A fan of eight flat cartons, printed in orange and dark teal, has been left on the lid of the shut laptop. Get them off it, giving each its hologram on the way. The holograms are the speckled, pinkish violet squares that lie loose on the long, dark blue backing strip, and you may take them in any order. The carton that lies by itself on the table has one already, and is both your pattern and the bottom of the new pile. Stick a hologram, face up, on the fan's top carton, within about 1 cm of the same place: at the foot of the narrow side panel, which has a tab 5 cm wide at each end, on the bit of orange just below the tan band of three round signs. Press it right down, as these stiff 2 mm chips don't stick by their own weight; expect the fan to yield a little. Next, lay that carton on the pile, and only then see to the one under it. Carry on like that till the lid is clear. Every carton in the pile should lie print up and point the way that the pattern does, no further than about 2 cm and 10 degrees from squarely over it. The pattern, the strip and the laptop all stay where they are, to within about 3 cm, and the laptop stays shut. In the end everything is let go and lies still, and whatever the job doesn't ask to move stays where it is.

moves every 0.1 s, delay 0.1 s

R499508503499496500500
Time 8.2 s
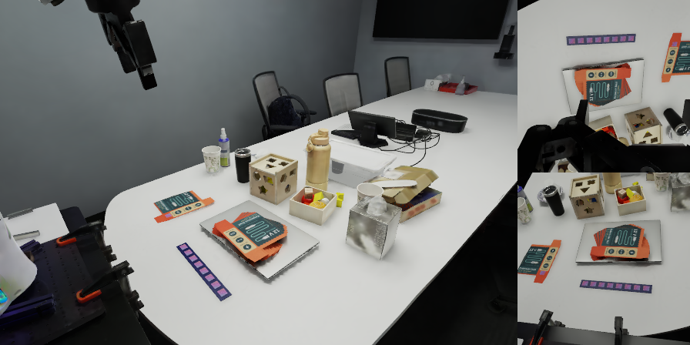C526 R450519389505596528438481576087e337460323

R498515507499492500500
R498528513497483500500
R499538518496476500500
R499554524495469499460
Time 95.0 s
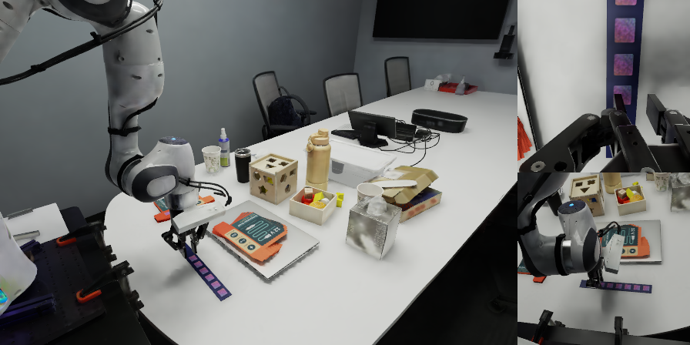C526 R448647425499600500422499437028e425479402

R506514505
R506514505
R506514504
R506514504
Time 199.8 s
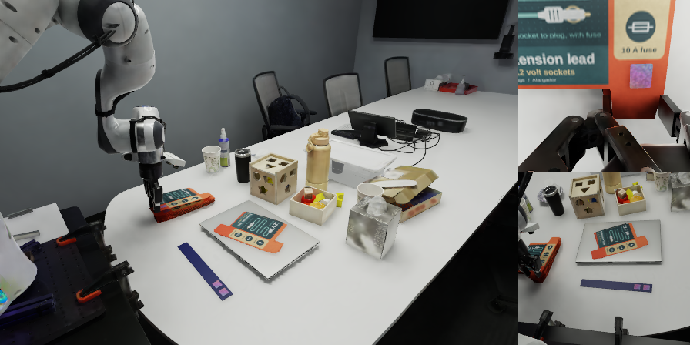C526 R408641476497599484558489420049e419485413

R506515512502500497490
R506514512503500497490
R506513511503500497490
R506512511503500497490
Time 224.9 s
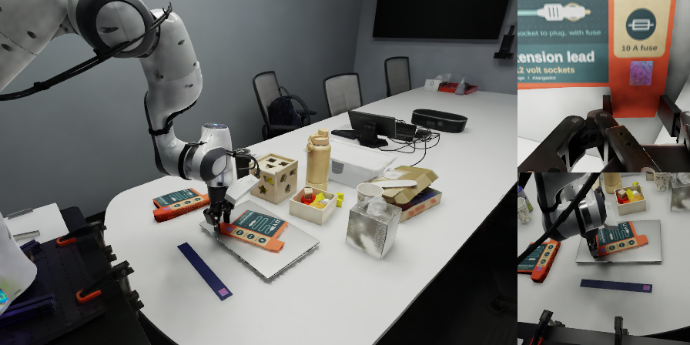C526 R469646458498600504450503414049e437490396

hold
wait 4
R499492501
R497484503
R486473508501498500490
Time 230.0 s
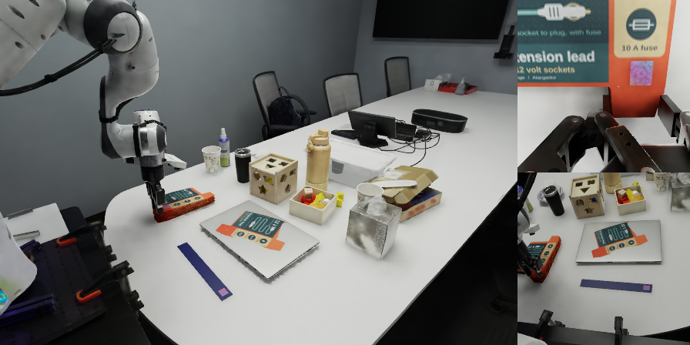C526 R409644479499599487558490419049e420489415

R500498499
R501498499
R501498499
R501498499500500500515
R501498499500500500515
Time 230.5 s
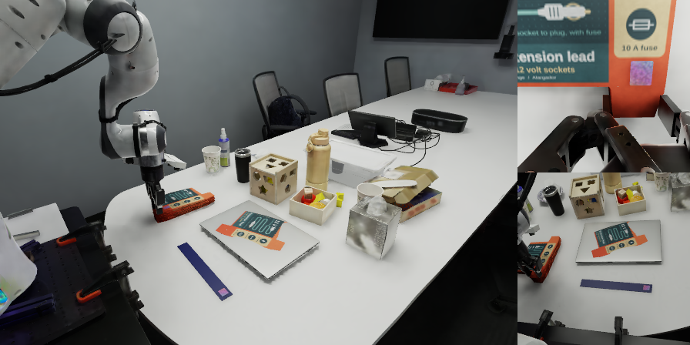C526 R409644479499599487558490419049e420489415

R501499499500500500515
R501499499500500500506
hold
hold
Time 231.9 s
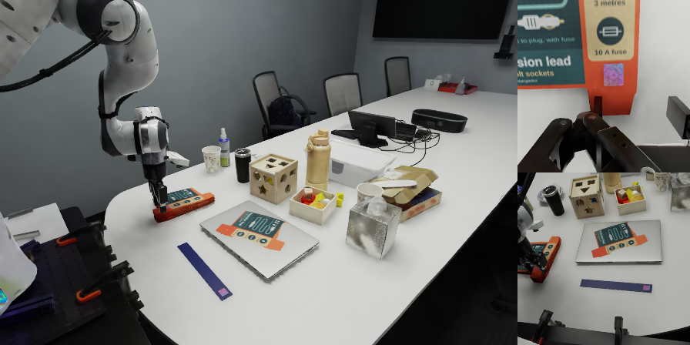C526 R415639475500599488554490417064e421483410

R540476439502540500464
R543479434503544500464
R545482431503546499468
R546485430502546499478
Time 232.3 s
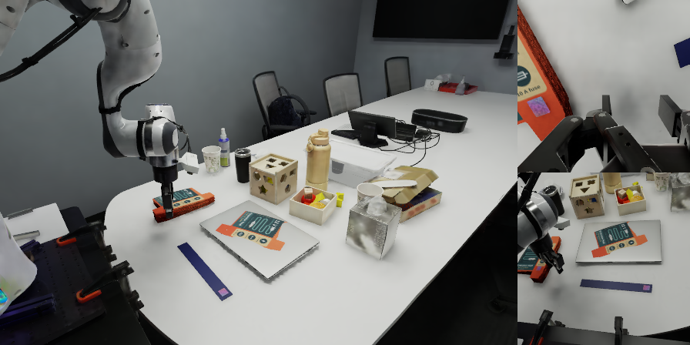C526 R429634457496600492519493402045e424475398

R547488430502546499488
R547491431502545498500
R548495432502546498500
R548499433502546498500
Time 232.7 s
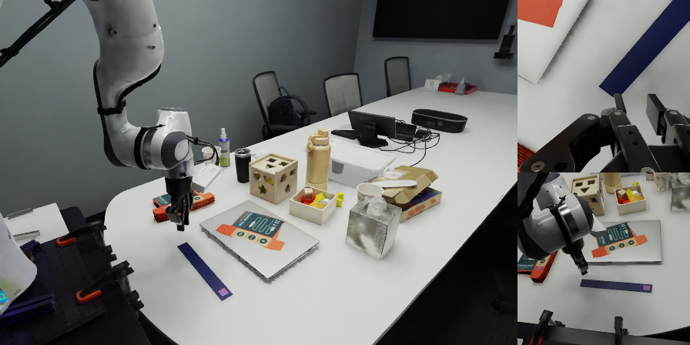C526 R445631435496600497473496404028e426469387

R548504435501545498500
R549508436501544497500
R549516438500534498500
R549524439500525499500
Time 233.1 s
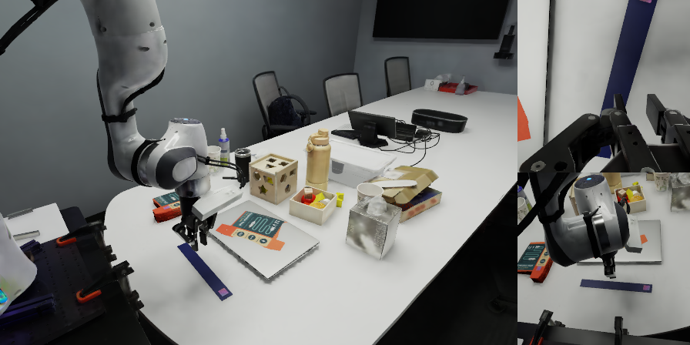C526 R461632413499600500434499425027e428468379

R542534450500515500500
R537543461501508501500
R527545478501503501500
R519544490
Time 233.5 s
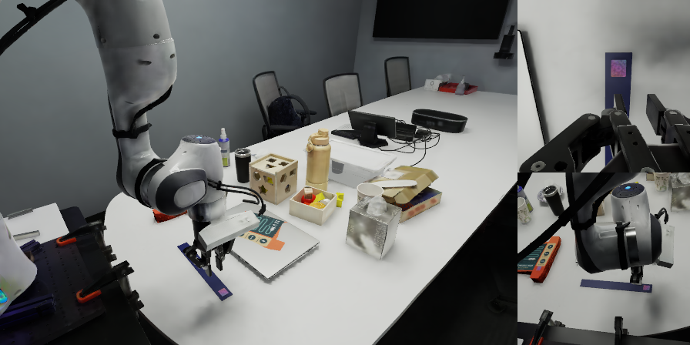C526 R472637396500600500421500439027e434472372

R513538499
R510532503500497501500
R509524503500497501500
R508519503499496500500
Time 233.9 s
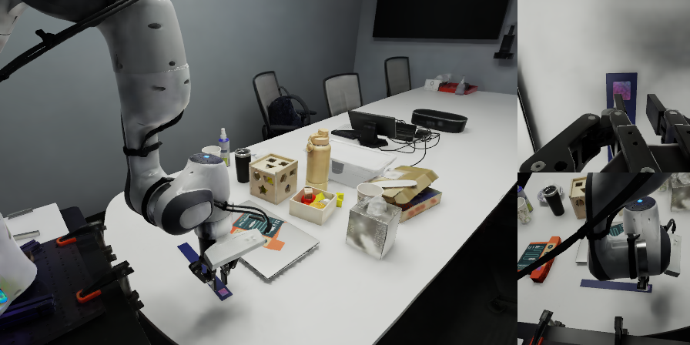C526 R474645394499600501420500440027e440479372

R508516502499496500500
R507515502499497500500
R506515502499497500500
R506515502499497500500
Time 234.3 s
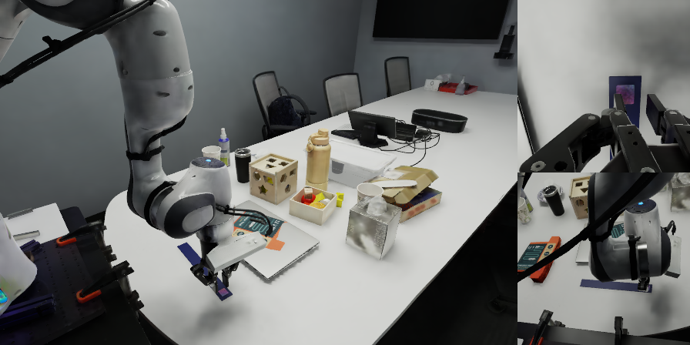C526 R475647394499600501420500440027e441481373

R505515502499497500500
R505515502499497500500
R505515502
R505515502
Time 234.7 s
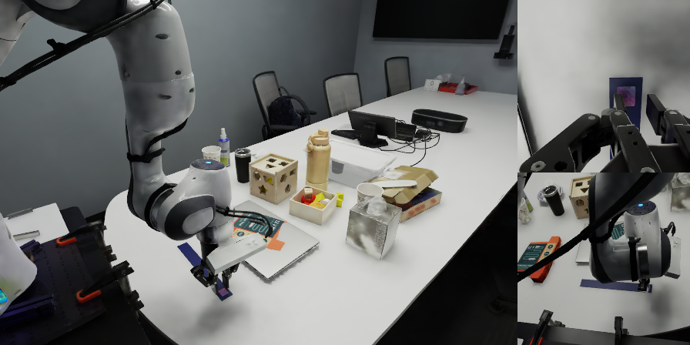C526 R475648394500600500420500440027e441482373

R505514502
R506513502
R506512502
R506511502
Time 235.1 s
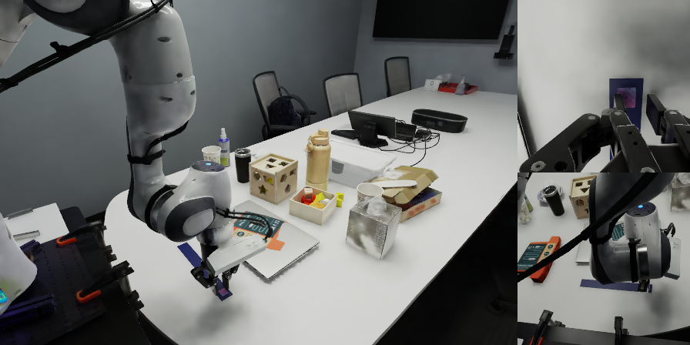C526 R475649394500600500420500439027e442483374

R504510501
R502508500
R501505500
hold
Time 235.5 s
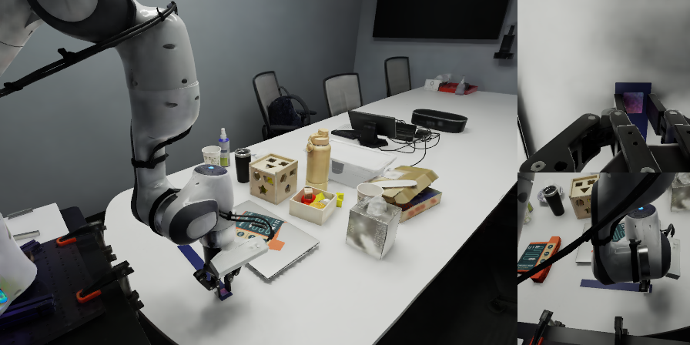C526 R476652395500600500422500438027e443485375

hold
hold
hold
R499500499500501501472
R499500499500501501472
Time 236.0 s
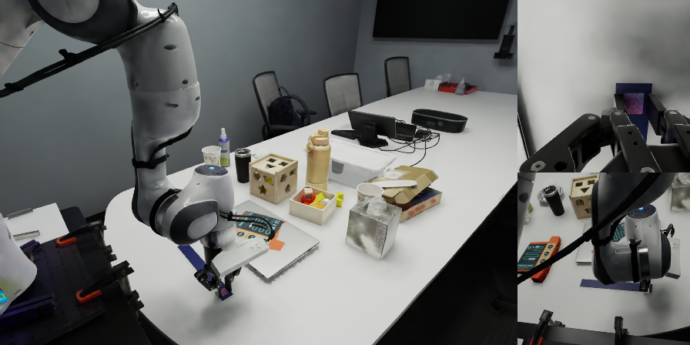C526 R477652395500600500422500437026e443486375

R499501499500500501476
R498501499500500501482
R498499499500500501482
R498497499500500501482
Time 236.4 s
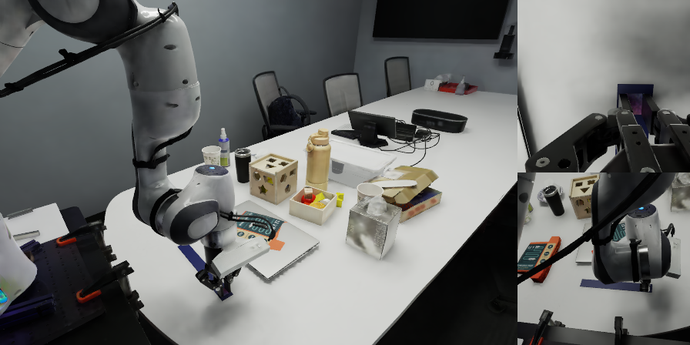C526 R477652395500600500422500437018e443485375

R498489501
R498481502
R497467512500498501490
R498455522500495501490
R497447541500489500490
R495444555500484500490
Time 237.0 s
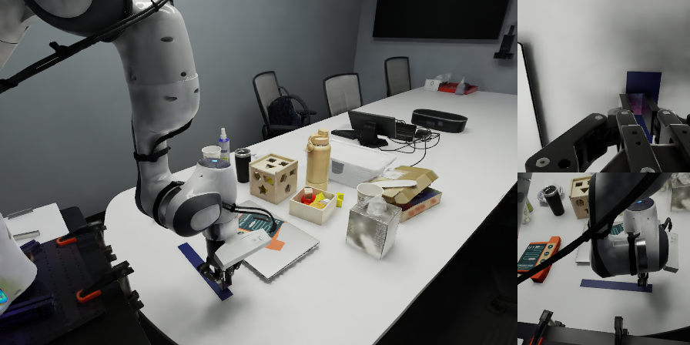C526 R478648400499600501424500435018e441482374

R493451568499481500490
R492459575499480500490
R495473579499479499490
R498484581499479499490
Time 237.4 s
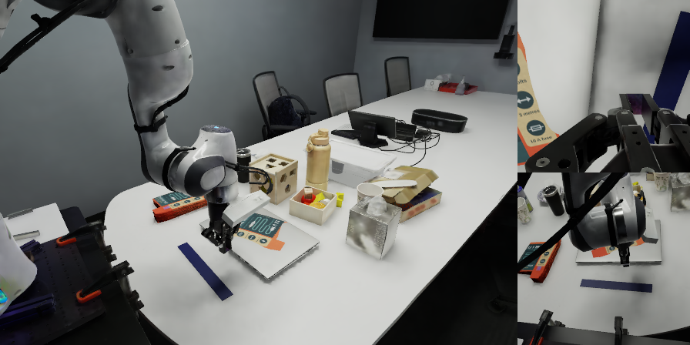C526 R476636422499600502437501422018e436476377

R501498576499482499490
R503509572499485499490
R505518555499491500490
R505523541499495500490
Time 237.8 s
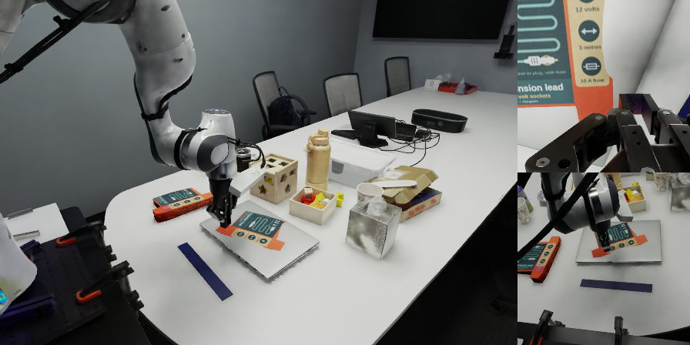C526 R474634445500600502453502412018e435479385

R507522524
R507518514
R508512506
R508507502
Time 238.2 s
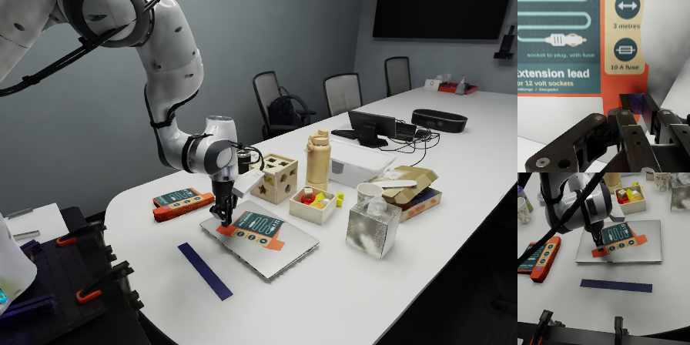C526 R474641453498600502455501411018e438486391

R507503501
R507501500
R506500500
R506500500
